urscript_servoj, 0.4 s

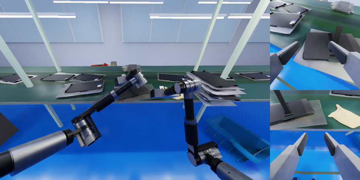R joints 146 -98 -101 -100 -4 109 9, 683 -174 121, 74 4 -67, 5 -100 0, 35. L joints -150 -115 139 -61 20 102 -70, 804 97 159, 72 34 -61, 44 -90 1, 62. Torso joints 303. Base. Camera 136 -1 510, 85 0 -53, 0 -100 0
servoj([2.5464, -1.7180, -1.7698, -1.7384, -0.0779, 1.8941, 0.1610]) # right
rq_move(147) # right
servoj([-2.6121, -2.0016, 2.4247, -1.0638, 0.3435, 1.7846, -1.2157]) # left
rq_move(62) # left
set_torso([0.303])
set_base([0.000, 0.000, 0.0000])

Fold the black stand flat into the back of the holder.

rq_move(149) # right
servoj([-2.6121, -2.0016, 2.4247, -1.0635, 0.3437, 1.7846, -1.2148]) # left
rq_move(66) # left
set_base([0.008, -0.016, 0.0000])
